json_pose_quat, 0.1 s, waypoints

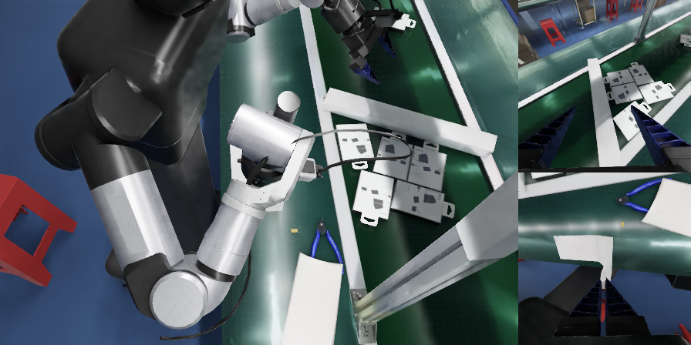R 210 -109 211, -9 23 -97, 33 -91 -24, 8. L 437 330 221, 79 -18 -59, -26 -96 -5, 103. Camera 329 -488 951, -15 49 -86, 96 28 0
{"right": {"position": [0.210, -0.109, 0.211], "rotation": [0.120, -0.978, -0.171, 0.025], "gripper": 0.008}, "left": {"position": [0.437, 0.330, 0.221], "rotation": [0.038, 0.882, -0.127, 0.453], "gripper": 0.103}}

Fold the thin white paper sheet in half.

{"right": {"position": [0.178, -0.035, 0.231], "rotation": [0.139, -0.974, -0.178, 0.026], "gripper": 0.000}}
